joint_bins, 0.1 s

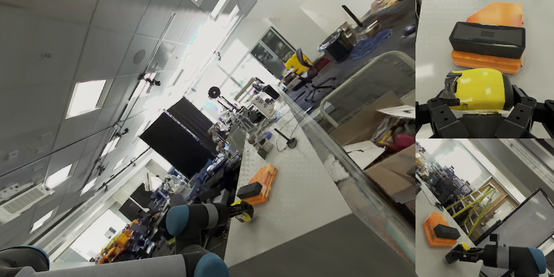R joints -183 -81 134 -183 -75 -13, 544 175 53, 63 24 -74, 30 -95 -5, 76. Camera 295 -435 386, 54 84 -7, 52 -40 -75

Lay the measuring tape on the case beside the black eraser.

128 124 111 156 128 146 109
